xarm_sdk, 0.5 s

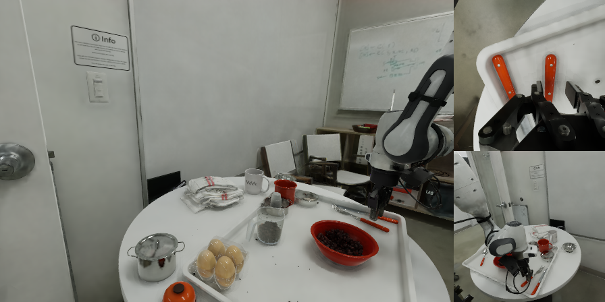R 459 -222 50, -1 0 -100, 25 97 0, 36. Camera 422 612 424, 62 -74 -24, -76 -64 3
arm.set_servo_cartesian([459.3, -221.6, 50.1, -180.0, -0.3, 165.8])
arm.set_gripper_position(358)

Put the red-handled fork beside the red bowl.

arm.set_servo_cartesian([459.2, -221.7, 23.6, -180.0, -0.3, 166.3])
arm.set_gripper_position(349)
